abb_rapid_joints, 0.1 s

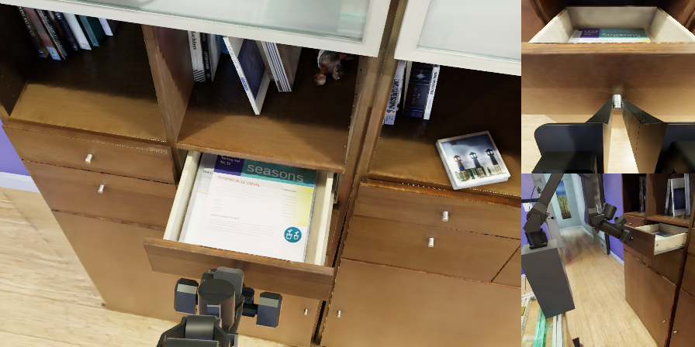R joints 7 131 40 58 5 3, 447 38 -70, 84 1 -55, 2 -100 0, 9. Camera 11 -91 1059, 51 10 -85, 18 -98 0
MoveAbsJ [6.8,130.7,39.8,57.6,4.8,3.4], vmax, fine, tool0;
g_MoveTo 8.8;

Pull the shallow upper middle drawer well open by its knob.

MoveAbsJ [7.1,129.9,37.8,58.9,5.6,3.7], vmax, fine, tool0;
g_MoveTo 0.0;
